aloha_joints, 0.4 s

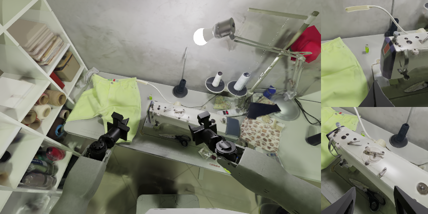R joints 0 -47 45 119 -49 -23 -32, 451 -101 320, 76 32 -57, 38 -92 -1, 49. L joints -21 26 -7 -106 16 15 12, 493 218 282, 82 -39 -41, -43 -90 0, 0. Torso joints -45. Base. Head 0 60. Camera 161 59 989, 50 0 -87, -1 -100 0
[-0.362, 0.451, -0.121, -1.851, 0.281, 0.263, 0.215, 0.00, 0.007, -0.822, 0.794, 2.077, -0.848, -0.396, -0.553, 0.54, -0.045, 0.000, 0.000, 0.000, 0.000, 1.048]

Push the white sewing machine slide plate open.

[-0.361, 0.451, -0.121, -1.851, 0.280, 0.263, 0.215, 0.00, 0.007, -0.822, 0.794, 2.077, -0.848, -0.395, -0.553, 0.55, -0.045, 0.013, 0.014, 0.008, 0.000, 1.048]
